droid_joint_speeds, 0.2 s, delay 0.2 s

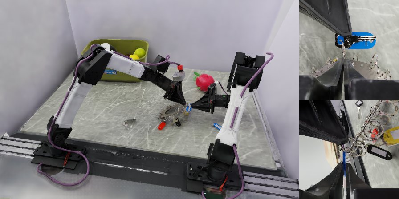R joints -15 125 73 -80 -78 -49, 290 -218 100, 10 98 -16, 9 -17 -98, 4. L joints -45 129 93 -4 56 37, 298 -169 105, -27 -90 -35, -95 31 -5, 2. Camera -452 -143 705, 77 14 -62, 17 -98 0

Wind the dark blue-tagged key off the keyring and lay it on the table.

[0.00, -0.01, -0.01, 0.06, -0.01, 0.08, 1.00, 0.02, 0.13, 0.25, -0.38, 0.15, 0.28, 1.00]
